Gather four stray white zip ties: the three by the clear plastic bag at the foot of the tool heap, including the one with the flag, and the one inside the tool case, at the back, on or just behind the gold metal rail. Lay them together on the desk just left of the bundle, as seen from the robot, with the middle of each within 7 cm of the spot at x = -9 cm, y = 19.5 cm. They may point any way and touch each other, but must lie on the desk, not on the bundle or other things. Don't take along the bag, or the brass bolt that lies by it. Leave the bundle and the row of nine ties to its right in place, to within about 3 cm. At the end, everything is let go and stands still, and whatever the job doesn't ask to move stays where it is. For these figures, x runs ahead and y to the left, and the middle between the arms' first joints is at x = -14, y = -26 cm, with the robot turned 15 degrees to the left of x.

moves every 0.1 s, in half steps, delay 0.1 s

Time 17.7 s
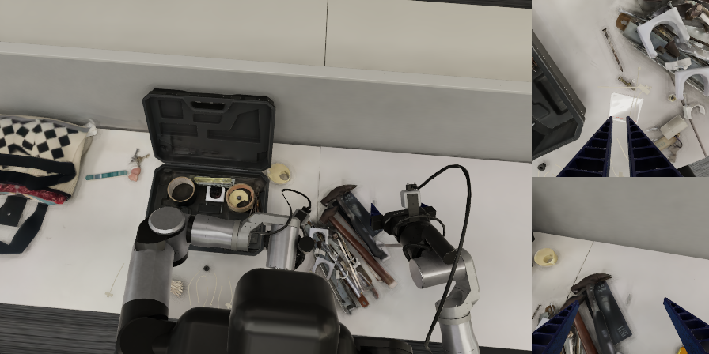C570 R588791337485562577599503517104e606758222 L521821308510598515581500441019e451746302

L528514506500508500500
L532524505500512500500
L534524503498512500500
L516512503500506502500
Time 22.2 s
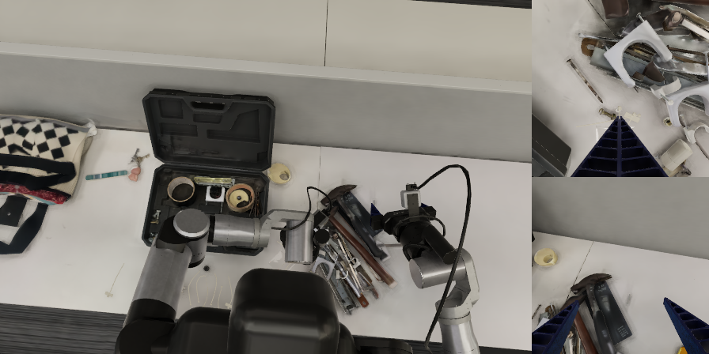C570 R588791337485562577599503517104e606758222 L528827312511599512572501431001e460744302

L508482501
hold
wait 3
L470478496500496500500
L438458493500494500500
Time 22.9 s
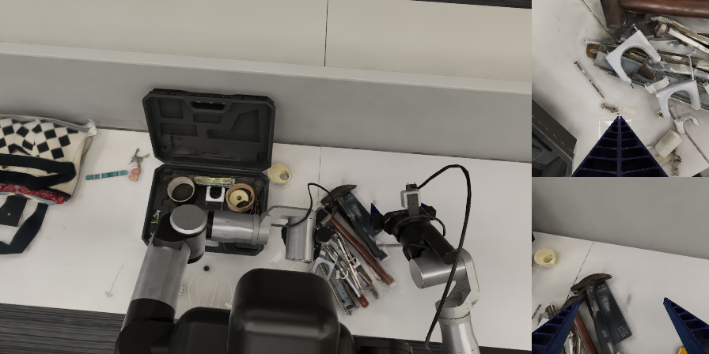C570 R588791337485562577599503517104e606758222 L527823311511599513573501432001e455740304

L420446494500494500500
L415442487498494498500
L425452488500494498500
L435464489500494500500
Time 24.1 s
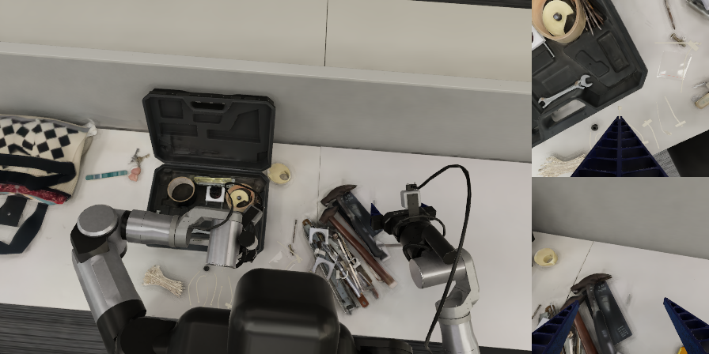C570 R588791337485562577599503517104e606758222 L481810308509598515582501443001e412732300

L432510493500496498499
L434510493500494498499
L435510491500494500499e441492455
L435510491500494500499e444490451
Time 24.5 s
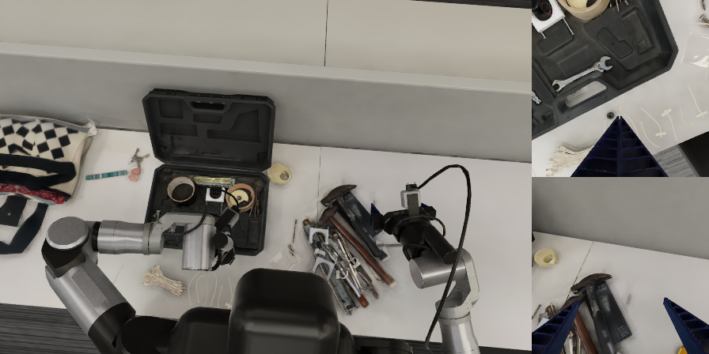C570 R588791337485562577599503517104e606758222 L467812307509598515584501446001e399728291

L435510491498494500499
L432510493500494500499
L433510491
L433510491500494500499
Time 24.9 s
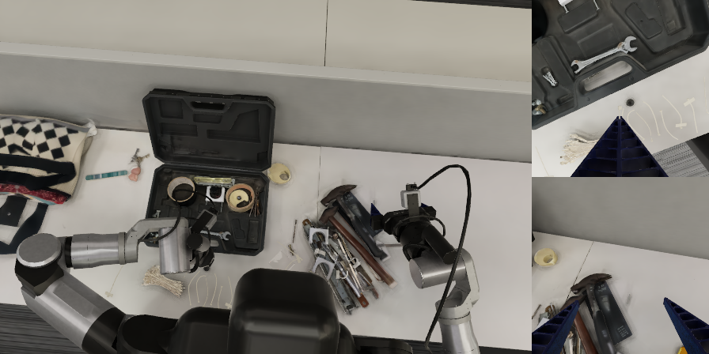C570 R588791337485562577599503517104e606758222 L453814305509598515586500449001e389723281

L433510491500494500499
L431510490500494500499
L431510490498494500499
L429512490498494502499
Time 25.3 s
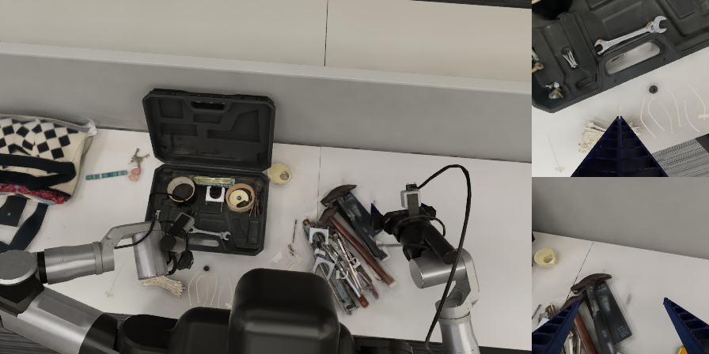C570 R588791337485562577599503517104e606758222 L439816304509598516588500452001e382714272

L429512490500492502499
L429512488500494502499
L427512490498494502499
L429512490498492500499
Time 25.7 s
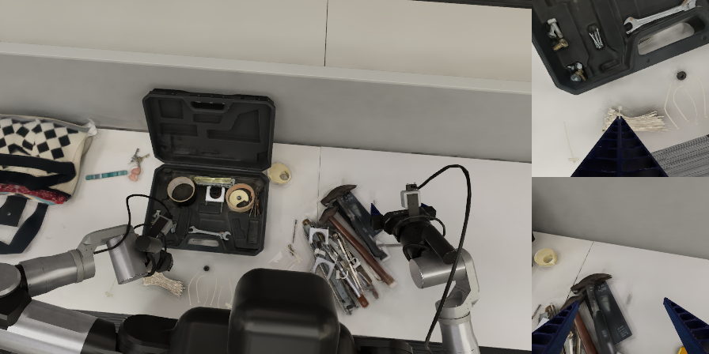C570 R588791337485562577599503517104e606758222 L425818303508598516590500456001e380706265

L426512492500492500499
L427512490500494502499
L427512490498494502499
L429512490498492502500
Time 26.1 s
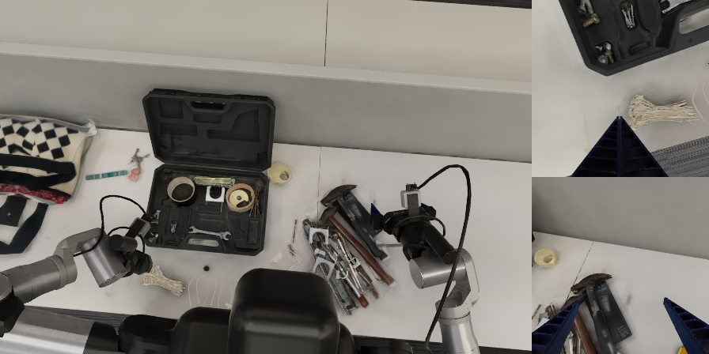C570 R588791337485562577599503517104e606758222 L411820301508598516591499459001e379700260

L430524492500492502500
L439536489500494500500
L461546491
L480548494
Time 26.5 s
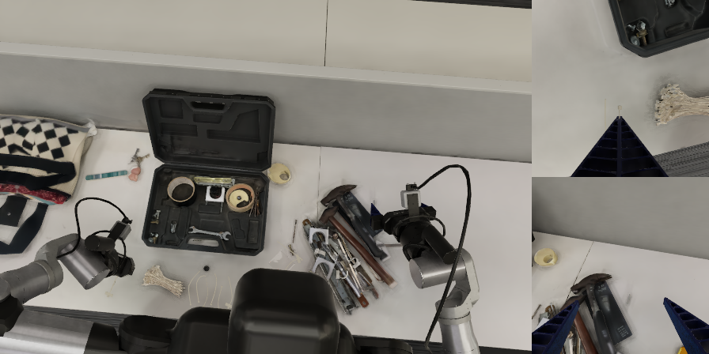C570 R588791337485562577599503517104e606758222 L399826301506598517593500463001e379701259

L492544495
L492524495
L496520496
L496522498
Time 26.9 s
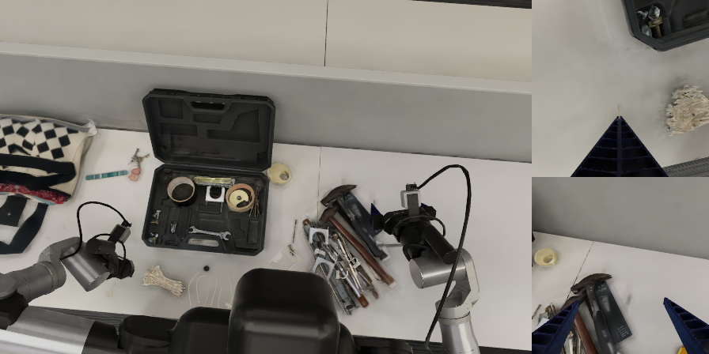C570 R588791337485562577599503517104e606758222 L399833301507598517593500463001e378707260

L498524494
L496518496e496522494
L498516496e497520492
L498512500
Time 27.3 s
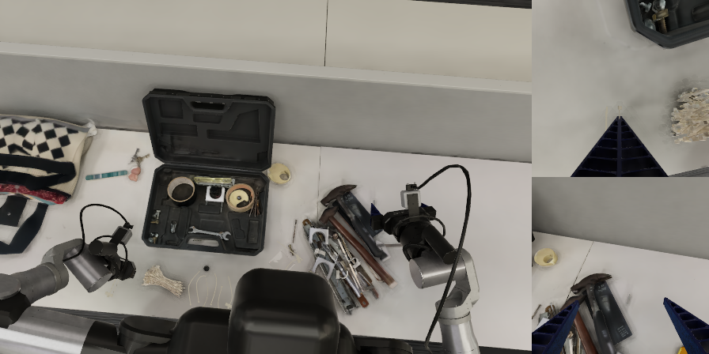C570 R588791337485562577599503517104e606758222 L399837300507598516593500463001e378710260

L498510498
L498510500
L498510500
L498508498
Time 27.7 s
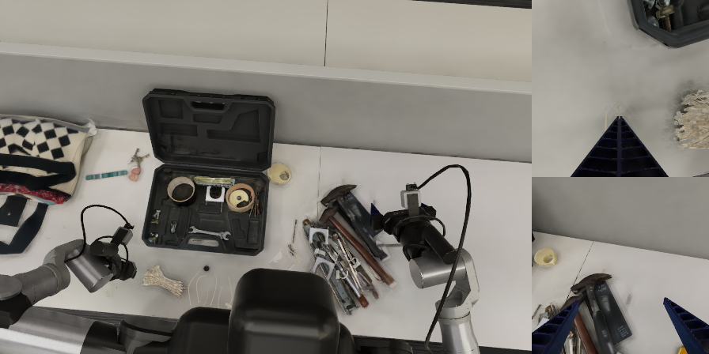C570 R588791337485562577599503517104e606758222 L399838300507598517593500463001e378712260

L498506498
L498504498
hold
hold
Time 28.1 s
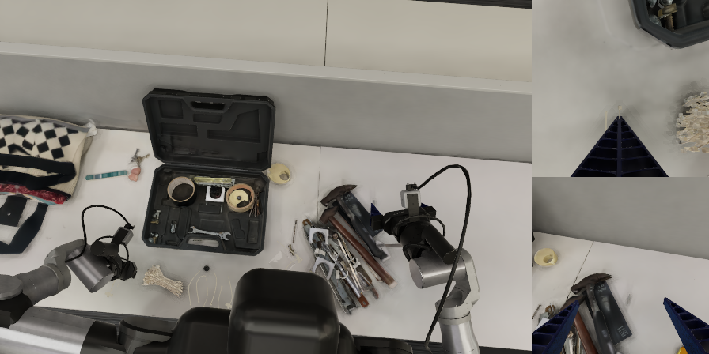C570 R588791337485562577599503517104e606758222 L398839300507598517593500463001e378713260

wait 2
L500498498500500500514
L500496498500500500513
L500462498500500500509
L502428498
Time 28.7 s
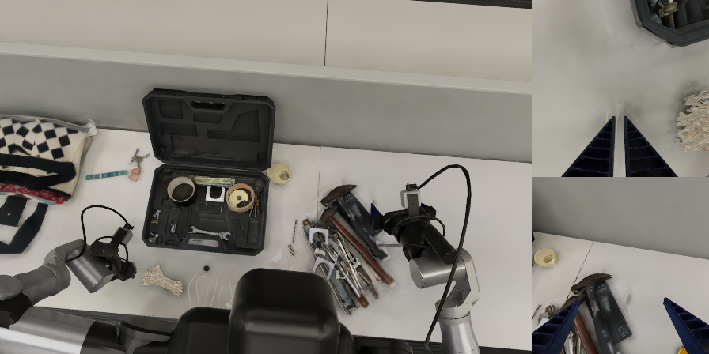C570 R588791337485562577599503517104e606758222 L398836299506599516593500464013e378709260

L529412508500490500500
L559412511498482500500
L587422515498476498500
L597432516498472498500
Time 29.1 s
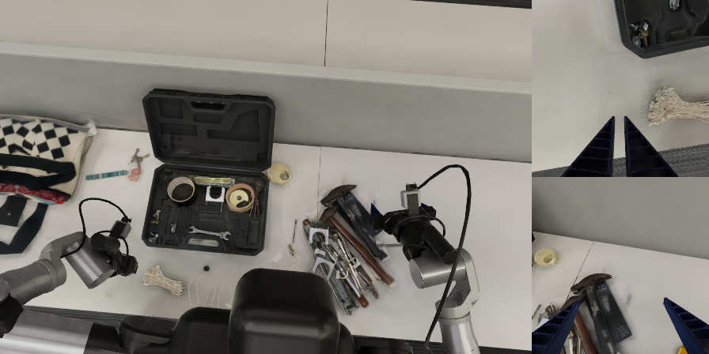C570 R588791337485562577599503517104e606758222 L407819301503599515598500479013e379700259

L589446515498478496500
L575458514498480496500
L549474510498486498500
L553480510500488498500
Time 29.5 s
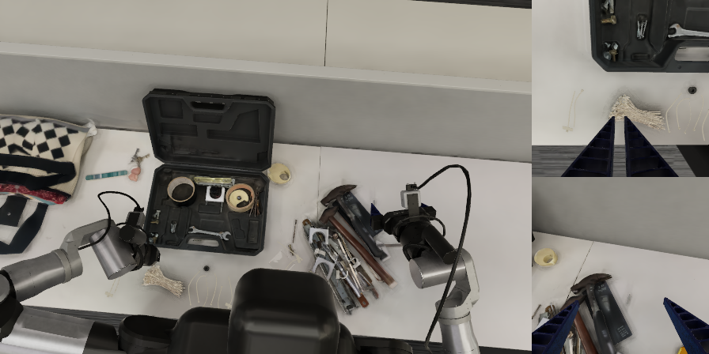C570 R588791337485562577599503517104e606758222 L422811303503599513600498494013e380703263

L561482509498482500500
L575488512498482498500
L575494514498480498500
L573502514500482498500e521580544
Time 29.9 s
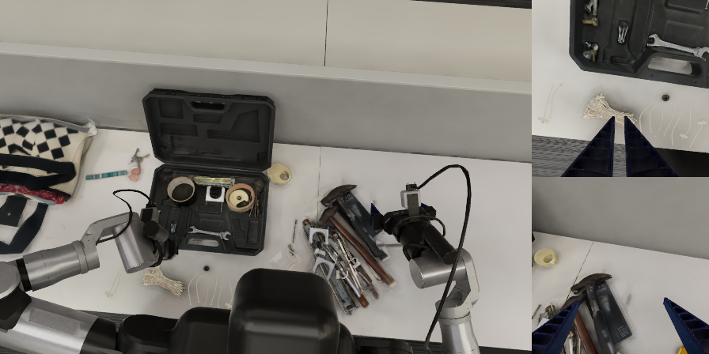C570 R588791337485562577599503517104e606758222 L435809304501599511599498510013e382713270

L571506514500482498500e529582544
L569510510498480498500
L569508516498480500500
L567508511498480500500
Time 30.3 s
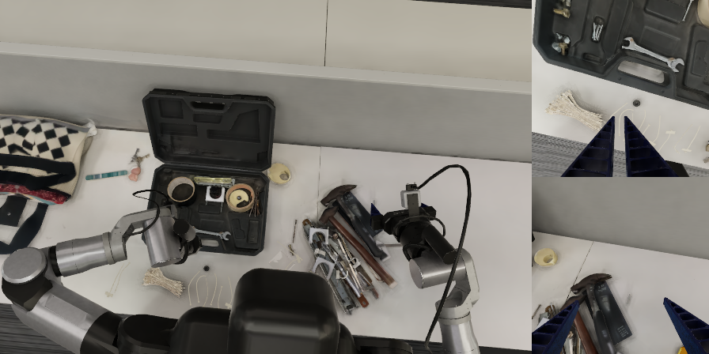C570 R588791337485562577599503517104e606758222 L450811306500600509597497525013e389728280

L567510511498480500500
L567510511498480500500
L567510513498480498500
L567510511498480498500
